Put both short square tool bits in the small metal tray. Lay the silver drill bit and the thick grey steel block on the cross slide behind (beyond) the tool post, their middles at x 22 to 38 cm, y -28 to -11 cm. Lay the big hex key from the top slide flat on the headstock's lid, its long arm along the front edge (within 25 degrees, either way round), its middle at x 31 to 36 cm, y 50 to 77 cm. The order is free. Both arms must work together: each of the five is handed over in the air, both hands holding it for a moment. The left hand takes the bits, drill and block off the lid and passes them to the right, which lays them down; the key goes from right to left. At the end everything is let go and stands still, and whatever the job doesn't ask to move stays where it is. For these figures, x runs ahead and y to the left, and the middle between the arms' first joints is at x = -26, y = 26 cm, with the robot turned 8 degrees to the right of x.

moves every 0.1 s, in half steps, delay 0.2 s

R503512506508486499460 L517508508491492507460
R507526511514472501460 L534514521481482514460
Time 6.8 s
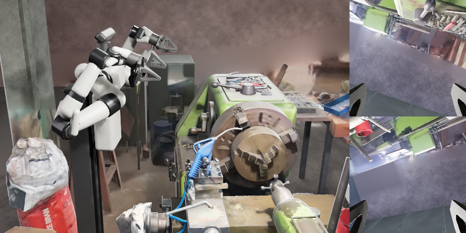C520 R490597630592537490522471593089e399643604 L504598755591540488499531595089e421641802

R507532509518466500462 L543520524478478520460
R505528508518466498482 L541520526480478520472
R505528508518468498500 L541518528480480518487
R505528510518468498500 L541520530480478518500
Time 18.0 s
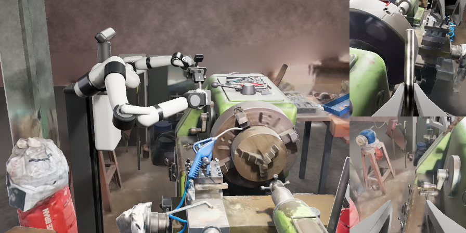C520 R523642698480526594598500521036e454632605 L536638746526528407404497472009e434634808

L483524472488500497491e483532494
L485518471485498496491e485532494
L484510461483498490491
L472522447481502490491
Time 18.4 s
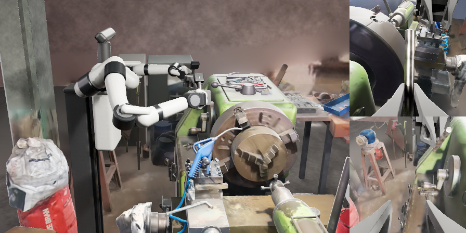C520 R523642698480526594598500521036e454632605 L530645737524516404403496475009e431639807

L483524472488500497491
L485522469490500497491
L483518456485500494491
L471530439483504494491
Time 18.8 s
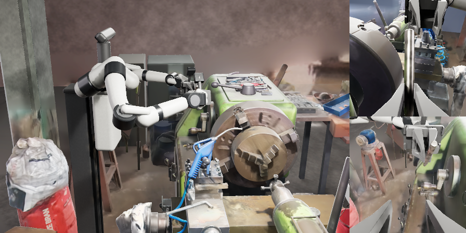C520 R523642698480526594598500521036e454632605 L526647729523503403403498477009e430641807

L484518465491502495491
L492512463494502497491e528484503
L494508446491500493491e569440509
L485506435491502493491
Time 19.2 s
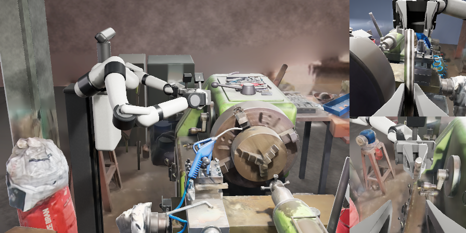C520 R523642698480526594598500521036e454632605 L522653719522492403402497478009e434639807

L496488460497502490491
L513470466497500490491e502546484
L515478468497500494491
L511482471
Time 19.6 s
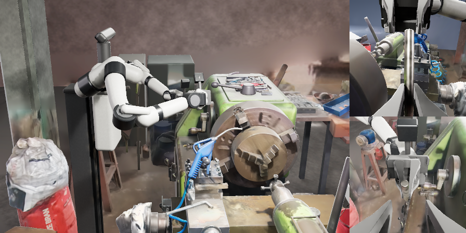C520 R523642698480526594598500521036e454632605 L520654709520488403402498480009e441637807

L512482477
L510486481
L508490483
L508492485e512500497
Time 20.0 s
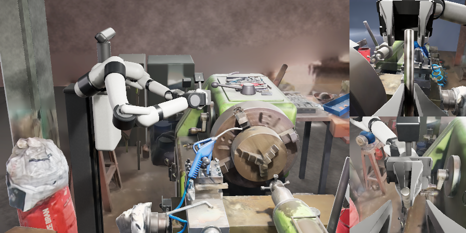C520 R523642698480526594598500521036e454632605 L521652704519487403402499481009e442643804

L507492487e514496497
L509492489
L511494491
L508498495
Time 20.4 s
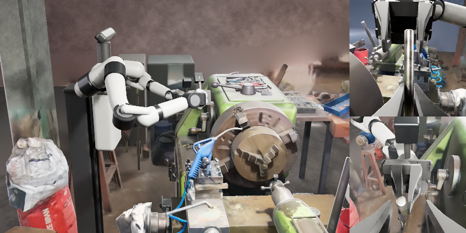C520 R523642698480526594598500521036e454632605 L521651701519487403402499481009e443644803

L508500501
L508500503
L506500501
L506502501
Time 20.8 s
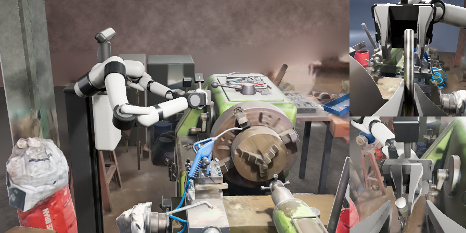C520 R523642698480526594598500521036e454632605 L521650700519486403402499481009e444645803

L506502503
L506500501
L504502502
hold
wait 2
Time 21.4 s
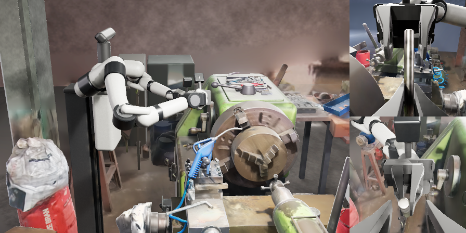C520 R523642698480526594598500521036e454632605 L522651700519487403402500481009e444645803

R500500500500500500464
R500500500500500500464
R500500500500500500480
R502498500500502500491
R502498500500502500491
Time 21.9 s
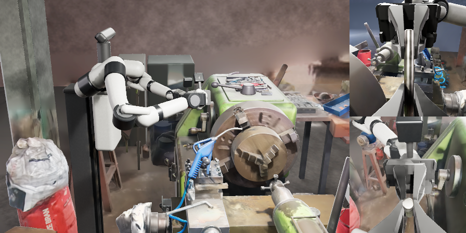C520 R523642698479526594598500522010e454633605 L522651700520487403402499480009e444645802

R502498500500502498491
hold
hold
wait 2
L500500500500500500523
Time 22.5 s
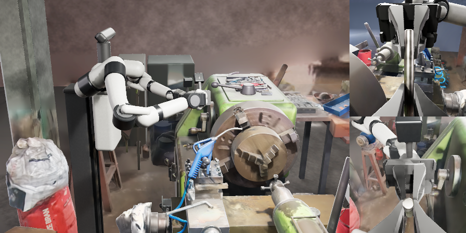C520 R523642698480526594598500521010e454633605 L523651700520487403402499480009e444645802

L500500500500500500523
L500500500500500500518
R496500498
R496500498
R496502498
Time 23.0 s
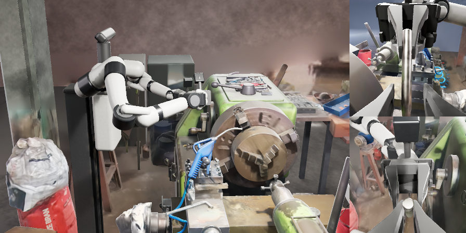C520 R524642698481526595598500520010e454632605 L523651700520487403402499480030e444645803

hold
R501498474498496498491 L495508529
R506494447494494497491 L488514558
R513494454494500497491 L487520544
R510506459487496493491 L494516543514504501500
